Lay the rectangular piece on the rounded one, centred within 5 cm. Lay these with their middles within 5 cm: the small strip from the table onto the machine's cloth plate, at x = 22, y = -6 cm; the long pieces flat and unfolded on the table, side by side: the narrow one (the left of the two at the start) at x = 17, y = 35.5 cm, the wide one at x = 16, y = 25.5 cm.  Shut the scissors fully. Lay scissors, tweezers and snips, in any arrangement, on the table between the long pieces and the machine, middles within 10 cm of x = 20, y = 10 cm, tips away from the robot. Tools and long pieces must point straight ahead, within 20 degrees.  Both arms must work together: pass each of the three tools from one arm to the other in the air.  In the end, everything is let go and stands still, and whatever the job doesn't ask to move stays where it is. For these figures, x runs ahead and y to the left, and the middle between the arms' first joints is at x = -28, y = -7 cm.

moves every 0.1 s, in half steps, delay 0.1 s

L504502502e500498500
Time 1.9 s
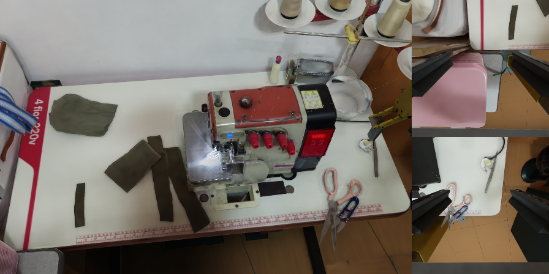C560 R615707368500600501599500511091e654656335 L382685319499600495600501508092e344637299

L516510504498500500500e504496504
L533520510496500500500e507494509
L546530517494498499500e513488513
L556540522494498497500e514486516
L563550527494498497500e516484516
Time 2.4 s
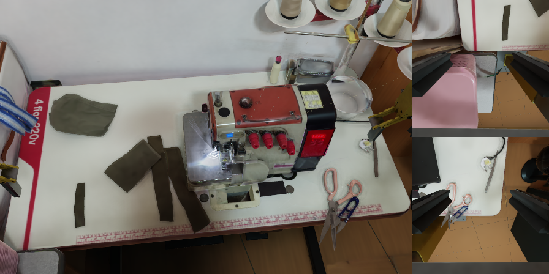C560 R615707368500600501599500511091e654656335 L393690323502600493600499509092e346634301

L565560531494496499500e520480520
L563572535496496502500e524480523
L556582540498496502500e524480523
L546588543500496502500e524482521
L533594544502496504500e526482521
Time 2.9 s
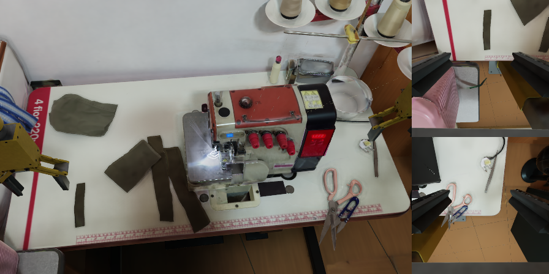C560 R616707368500600501599500511091e654656335 L411709334505600492599496513092e351629306

L521596543504498504500e526484521
L507594543504498504500e524486519
L496590540505498507500e524488519
L488580535505500507500e522490517
L483568528503500506500e521492514
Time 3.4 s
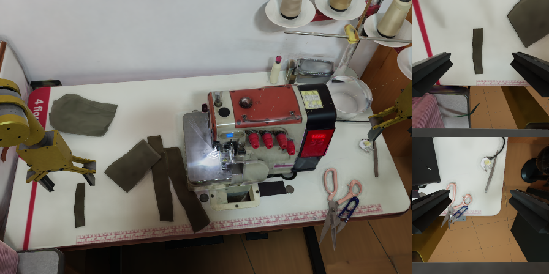C560 R616707368500600501599500511091e654656335 L415732345504600497599497514092e357626310

L479558524503500506500e517494512
L482544518504502504500e511496507
L485526508e508498505
L490512501e504500502
L494506499
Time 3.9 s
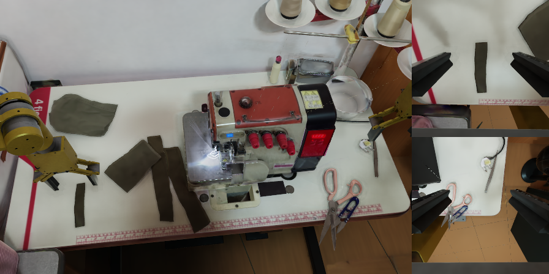C560 R616707368500600501599500511091e654656335 L412741350501600499599499514092e359624312

L496504498
L496504496
L496504498
L494504497
L496502498
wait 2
L500502500500500502460
L500504500502500502460
L500506498502500500460
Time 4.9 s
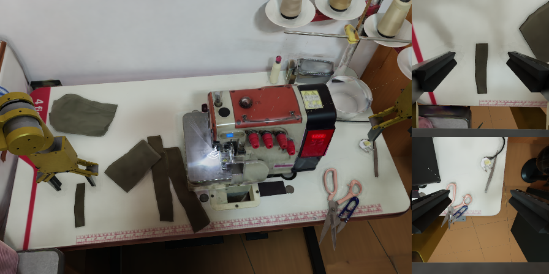C560 R616707368500600501599500511091e654656335 L412741351500600500599500514062e360624313

L498506496500500500477
L498504498498500500494
L500504500
L500506500
L500506498
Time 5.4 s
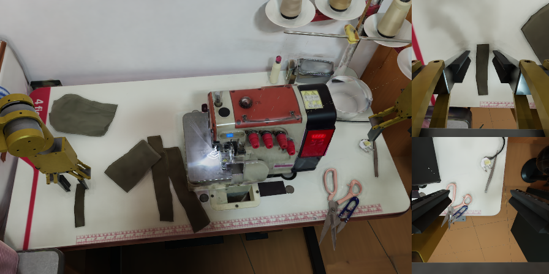C560 R616707368500600501599500511091e654656335 L412742350500600500599500513038e360625313

L500506498
L500504500
L498504500
L498506498502502500500
L500506498
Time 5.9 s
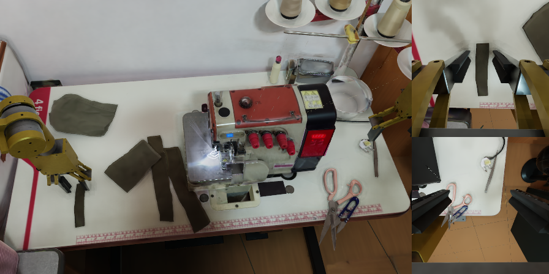C560 R615707368500600501599500511091e654656335 L412743350500600501599500513038e360626313

L500506498
L500504500
L498506500
L498506500
hold
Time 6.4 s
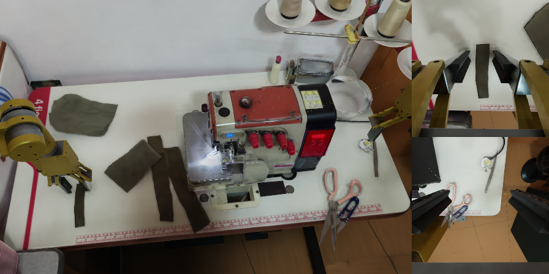C560 R615707368500600501599500511091e654656335 L412745350501600501599499512038e360626312

L500502498
L500504500
L500506500
L500506498
L500504498
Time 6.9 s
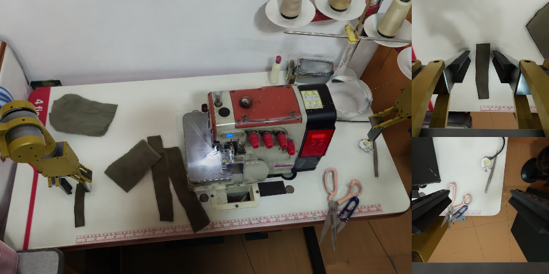C560 R615707368500600501599500511091e654656335 L412746349500600500599499512038e360627312

L500504500
L500504500
L500504500
L500500500
hold
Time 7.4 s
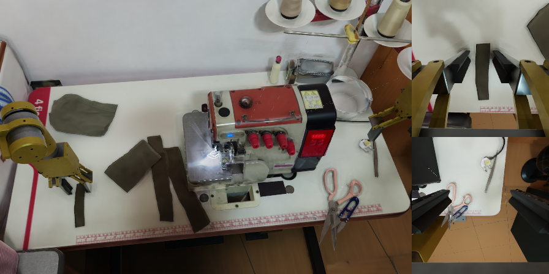C560 R615707368500600501599500511091e654656335 L412746349501600500599499513039e360627312

hold
hold
L500498500500500500462
L500496500500500500462
L502494500500500498473
L500498500500500500476
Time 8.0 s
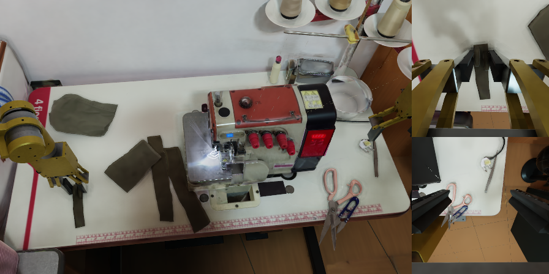C560 R615707368500600501599500511091e654656335 L411745349500600500599500513025e359627312

L498498500500500500476
L500498502500500500476
hold
hold
hold
L505474492
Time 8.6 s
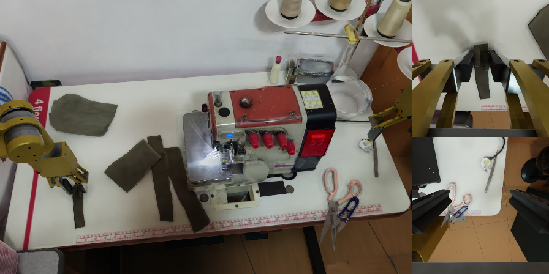C560 R615707368500600501599500511091e654656335 L411745349501600500599499513025e359625312

L509448487
L528414483
L539394478
L575402480503502490490
L605422481504502480490
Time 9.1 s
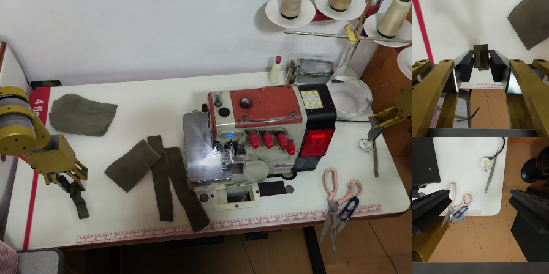C560 R615707368500600501599500511091e654656335 L420725343503600500599497513025e360618313

L619442479504502478490
L623454481504502480490
L627460480502504480490
L629462480502504480490e542506521
L624470486502504482490e548514521
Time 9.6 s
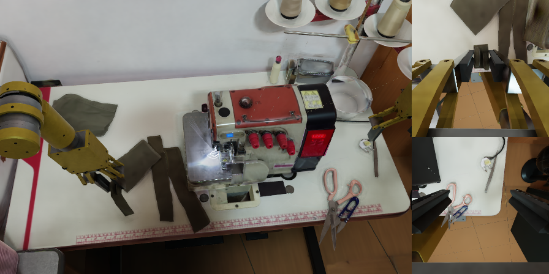C560 R615707368500600501599500511091e654656335 L452712339522598503597478512025e368614316

L624482488502504482490
L621492495502502484490
L615498499502502486490
L612504510502502486490
L611506518502502486490
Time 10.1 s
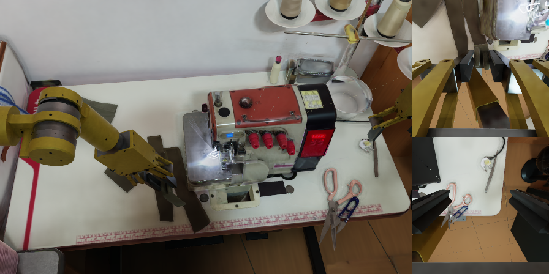C560 R615707368500600501599500511091e654656335 L483709339536593504593463510025e382616321

L576512545503500492490
L543514567506500497490
L515512582506500499490
L499512584506500501490
L492512588506498501490
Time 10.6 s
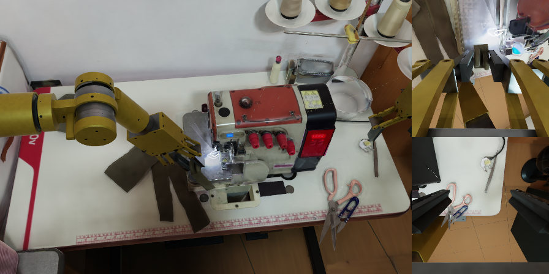C560 R615707368500600501599500511091e654656335 L493711357540591509591459507025e393620323

L492514588506498501490
L492514588
L493512586504498500490
L497510566
L499508546504498500490
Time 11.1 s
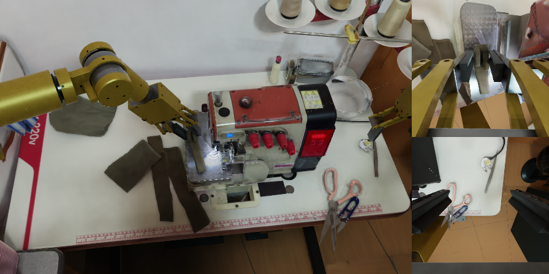C560 R615707368500600501599500511091e654656335 L491714379540591513591459505025e400622324

L500504522502500500514
L500502502500500502512
L500502500500500500511
hold
hold
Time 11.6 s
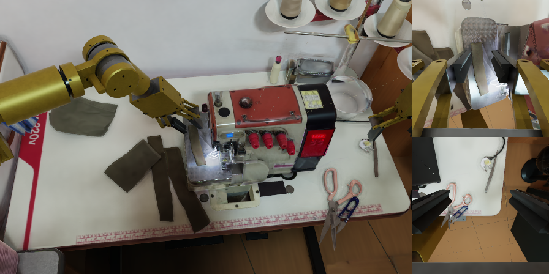C560 R615707368500600501599500511091e654656335 L491715382540591514591459505035e402623324

hold
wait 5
L486482498
L472464495
L437468487497490508495
L408480476492482517495
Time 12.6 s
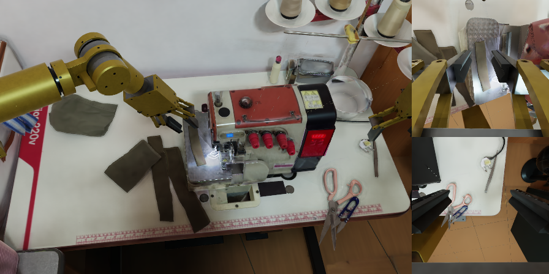C560 R616707368500600501599500511091e654656335 L485711379538592514592461509034e398621324

L395502468489480523500
L395520464489476525500
L400536461487464523500
L400546457486456519500
L404556455486452515500
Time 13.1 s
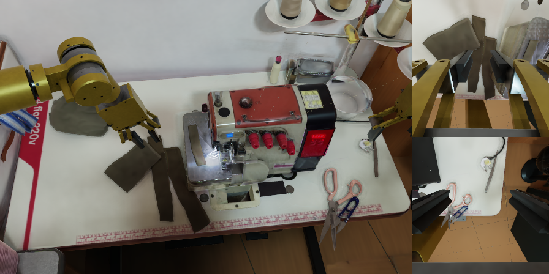C560 R616707368500600501599500511091e654656335 L458718369515599509590483541030e389616323

L408564458486450515500
L414566458484450514500
L420564459485452512500
L443560472491470509500
L464558482496486504500
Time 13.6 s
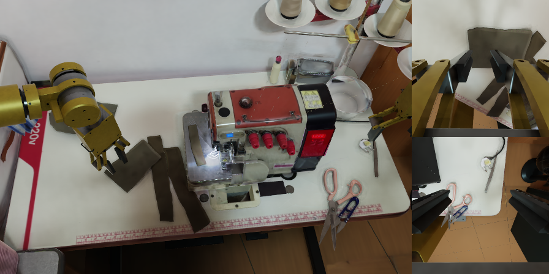C560 R616707368500600501599500511091e654656335 L437733359501600501566499575030e384621322

L483552490498494502500
L492546495
L498524496
L498508496
L500500500
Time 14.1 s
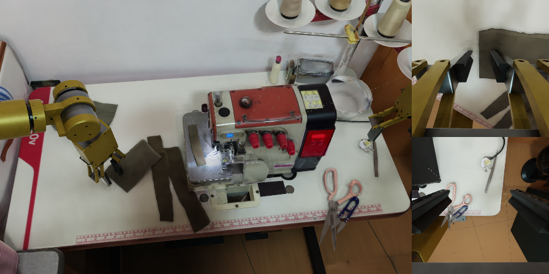C560 R616707368500600501599500511091e654656335 L435742357500600499564500576030e383626322

hold
L502508502
L504516504500502498500
L504512502
L502504498
L500500500500500500470
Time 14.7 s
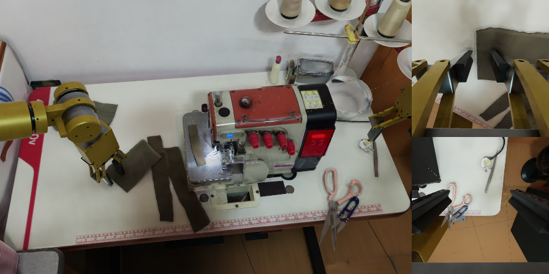C560 R616707368500600501599500511091e654656335 L436744358501600500565500576030e383627322

L500500500500500500470
L500500500500500500483
L500500500500500500493
L500500500500500500493
L500500500500500500493
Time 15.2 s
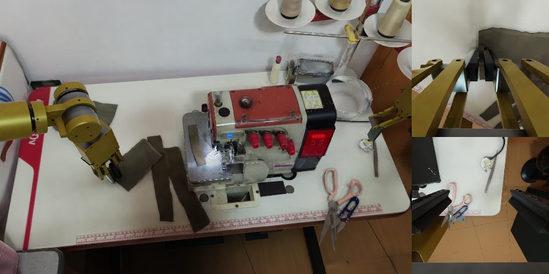C560 R616707368500600501599500511091e654656335 L436744358501600500565500576008e383626322

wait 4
L505474507
L511448511
L518420520
L521404524
L523398529
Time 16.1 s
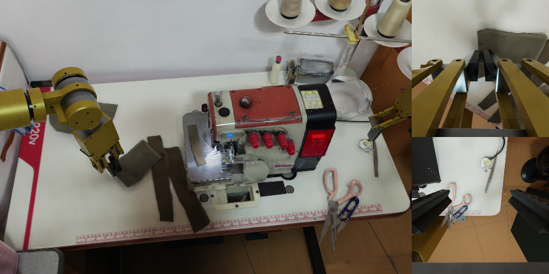C560 R616707368500600501599500511091e654656335 L438730360501600499565501576008e386620322

L523398529
L519404546504502500493
L513412562506504501493
L505434583518520502493
L497452600528536503493
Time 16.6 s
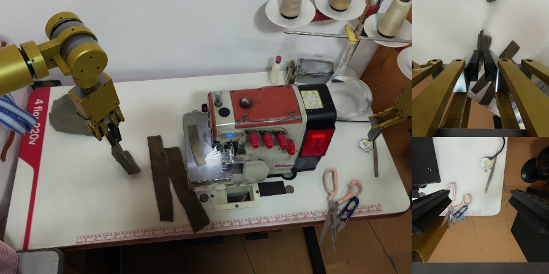C560 R616707368500600501599500511091e654656335 L441708374500600505570496571008e393610323

L486472607528536503493
L480486610528534503494
L478494606526532505494
L476496608526532505494
L478496604526532503494
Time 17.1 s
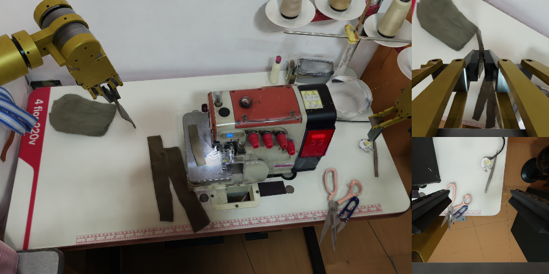C560 R616707368500600501599500511091e654656335 L438702404503595531591484539008e392610323

L477496600524530503494
L482498572516520502494
L487500545510512501494
L494500521504506500494
L497502506
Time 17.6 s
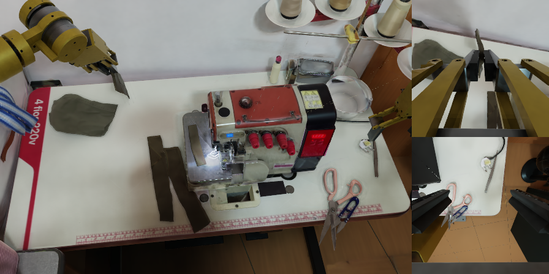C560 R616707368500600501599500511091e654656335 L434701421508590543596482520008e390614323

hold
hold
hold
hold
hold
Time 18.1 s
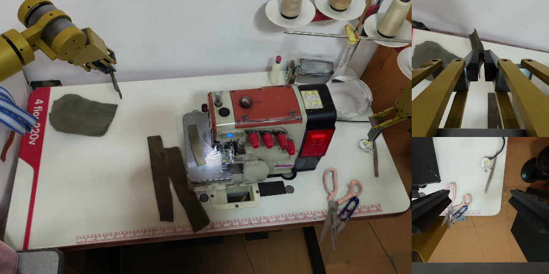C560 R616707368500600501599500511091e654656335 L434701421508590543596482520007e391614323

hold
hold
hold
L479512494500500502494
L457522487498498504494
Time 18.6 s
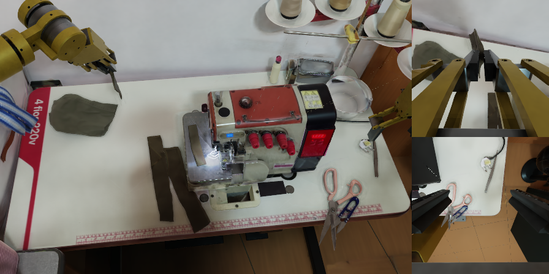C560 R616707368500600501599500511091e654656335 L433702421508590543596482520007e389614323

L436534481495498506494
L426540480493498507494
L422546479493496507494
L424550480493496507494
L432552480493498505494
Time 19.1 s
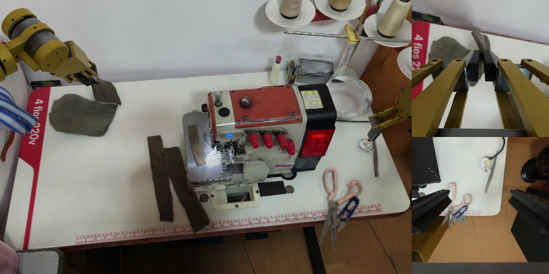C560 R616707368500600501599500511091e654656335 L416712416501592539597489523007e381618321

L437550483
L441552483496500502494
L441554483494500503494
L445554486494498503494
L443556486
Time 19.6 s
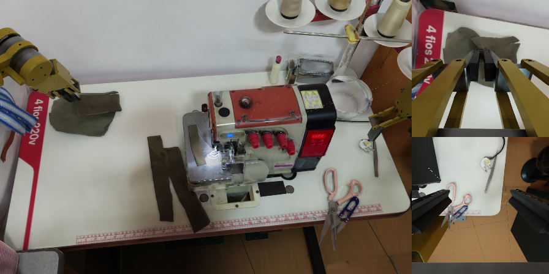C560 R616707368500600501599500511091e654656335 L401726412499594534597493522007e374624319

L445556484496498502494
L441558483494498501494
L457546487
L467534490498498502494
L481518494498500502515
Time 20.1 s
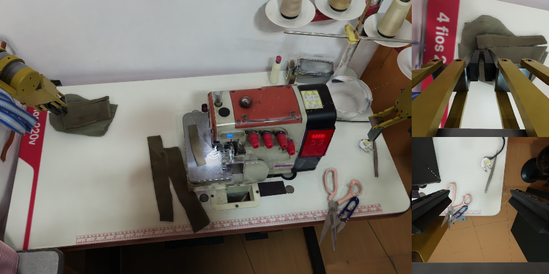C560 R616707368500600501599500511091e654656335 L390738409498595532597494523007e371629318

L494506497500500502515
L500500500500498500513
hold
hold
hold
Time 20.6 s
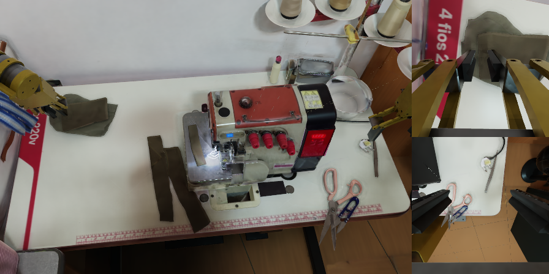C560 R616707368500600501599500511091e654656335 L389738409497595531597495524020e370629317

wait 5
L506474499
L514448498
L538438486498502500510
L556442468496502500510
L580468446494502499507
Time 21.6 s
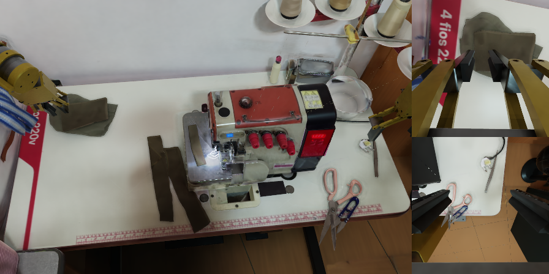C560 R616707368500600501599500511091e654656335 L396729404497596529597495524029e370625318

L596494430490504499500
L603506421488506499500
L604506419488504499500
L604506419488504501500
L605508419488504501500
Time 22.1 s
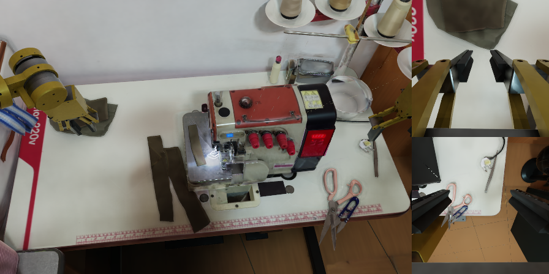C560 R616707368500600501599500511091e654656335 L421729384498598518597497524029e376621320

L607508419488504499500
L605508419488504499500
L606508417488506499500
L606508415488506499500
L604510419486504498500
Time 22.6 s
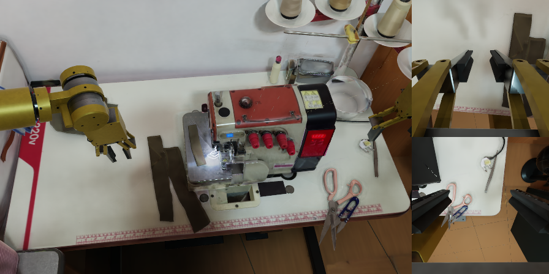C560 R616707368500600501599500511091e654656335 L448731363500600508597498522029e391621323

L601512421486504498500
L577528440492504499500
L555544456496504502500
L525550477
L509548491
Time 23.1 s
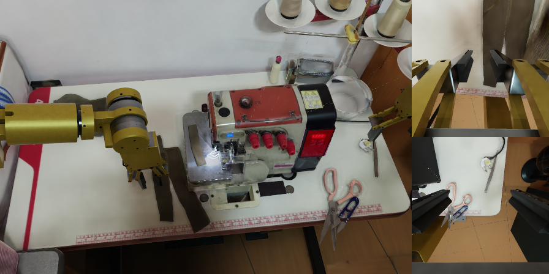C560 R616707368500600501599500511091e654656335 L465739349500600500598500519029e404624324

L498528498
L498510496
hold
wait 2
L503504506498500498500
L507510509
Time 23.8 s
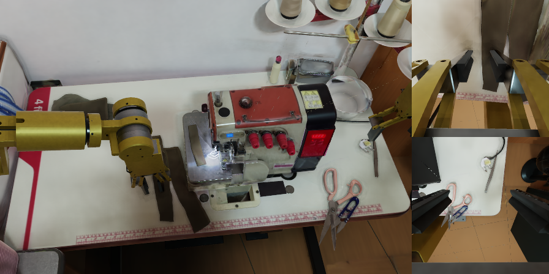C560 R616707368500600501599500511091e654656335 L465742349500600500598500519029e406628324

L506508505
L504502500
L500500500500500500471
L500500500500500500471
L500500500500500500482
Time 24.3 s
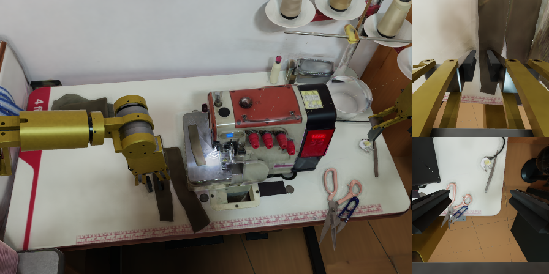C560 R616707368500600501599500511091e654656335 L465743350501600500598500520007e406628323

L500500500500500500494
L500500500500500500494
L500500500500500500494
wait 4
L478492496
L456484493
L429488490
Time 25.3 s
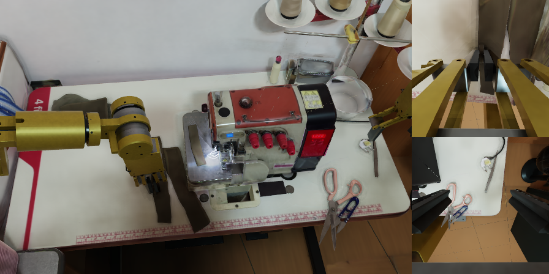C560 R616707368500600501599500511091e654656335 L462743349501600499598499520007e401628323

L411492490500502500494
L395498486
L387500486500502500494
L385500485500504500494
L385500485
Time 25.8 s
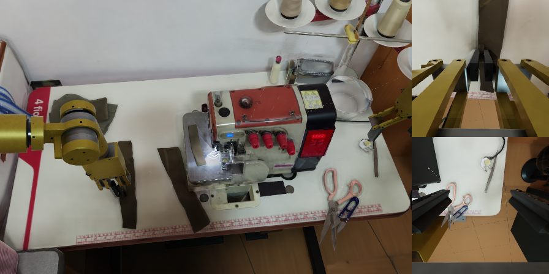C560 R616707368500600501599500511091e654656335 L436742345501600499599500516007e377626319

L385502485500502500494
L383502483
L383502483500502500494
L383502483
L393502484500500500494
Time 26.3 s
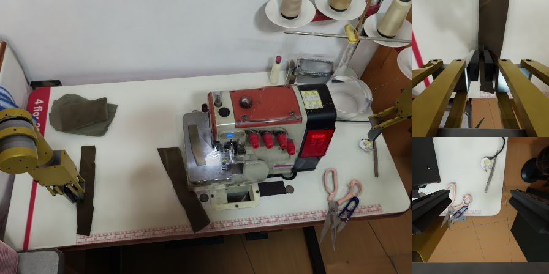C560 R616707368500600501599500511091e654656335 L407742341501600499599499512007e353627308

L403502485
L427504488
L449504490
L474502495500500500515
L492500499500500500515
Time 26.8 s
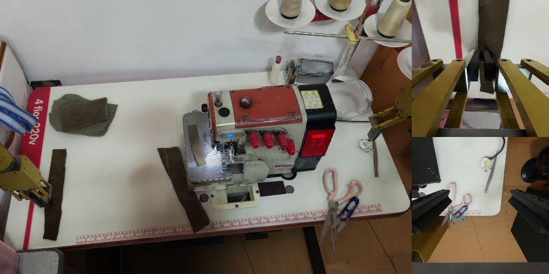C560 R616707368500600501599500511091e654656335 L391742338501600500599500512008e341627298

L498500500500500500513
hold
hold
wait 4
L502486500
L502472500
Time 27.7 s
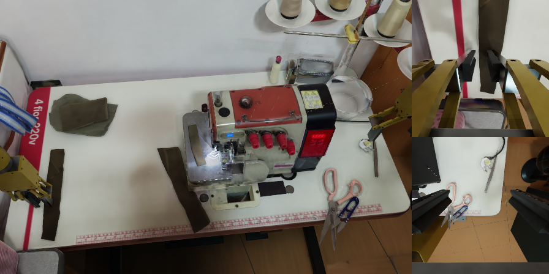C560 R616707368500600501599500511091e654656335 L391742338500600499599500511020e341627297

L504470502e496502496
L504474504e496504496
L502488498
L500496500
hold
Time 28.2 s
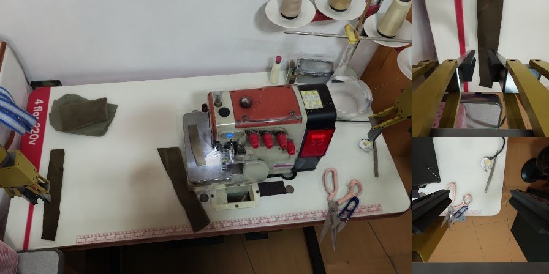C560 R616707368500600501599500511091e654656335 L391737339501600500599499511020e341627297

hold
L524500499500498500510
L549500495500496500510
L585500493500496500507
L612500492500494500500
L628500490500494500500
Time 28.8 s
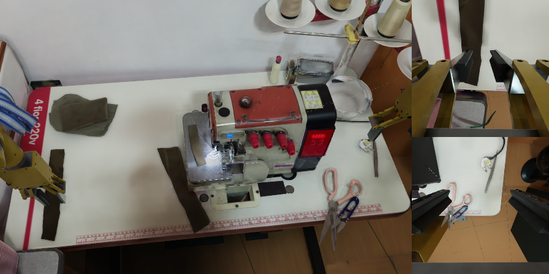C560 R616707368500600501599500511091e654656335 L407736338501600500598499518029e350627305

L632498488500494500500
L634498487500496500500e602516558
L634500489500494500500e611516552
L638502485500494500500
L636500487500494500500
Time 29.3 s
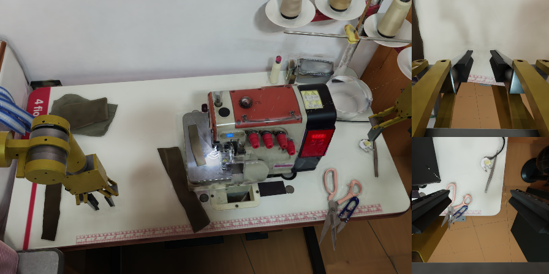C560 R616707368500600501599500511091e654656335 L440736335501600500596499526029e376628318

L636500485500494500500
L634500487500492500500
L632498486500494500500
L636498485500494500500
L620506485500492500500
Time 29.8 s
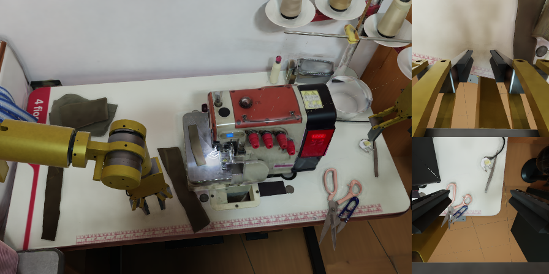C560 R616707368500600501599500511091e654656335 L474736332500600500594500535029e406629323

L606512488500494500500
L563526491
L527538493
L504526496
L500508496
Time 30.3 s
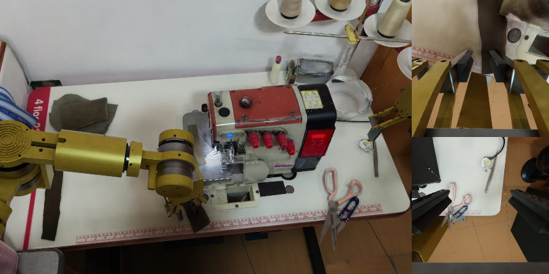C560 R616707368500600501599500511091e654656335 L488742330500600499593500538029e423631320

hold
hold
L504506500
L508514499502502500500
L506510499
hold
